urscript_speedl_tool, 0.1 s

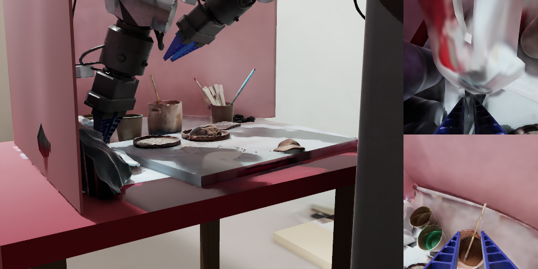R -76 21 1129, -74 57 35, 49 11 86, 29. L -204 187 905, -36 93 10, 40 6 92, 14. Camera 215, 0 18 98, 100 0 0

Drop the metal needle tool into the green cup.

speedl(in_tool([-0.067, 0.097, -0.135, -0.13, 0.14, -0.06]), a=5) # right
rq_move(182) # right
speedl(in_tool([-0.003, -0.006, 0.034, 0.00, 0.00, 0.00]), a=5) # left
rq_move(222) # left
